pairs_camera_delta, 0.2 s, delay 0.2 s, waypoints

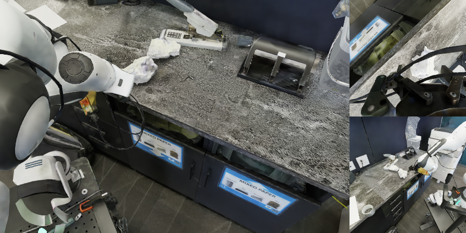R -183 -121 886, 9 -5 99, -43 -90 0, 87. Camera 757, 0 -58 -81

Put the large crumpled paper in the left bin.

position x=-15 y=-27 z=+6 rotation rx=+3.7 ry=-2.0 rz=+6.7 grip=+1
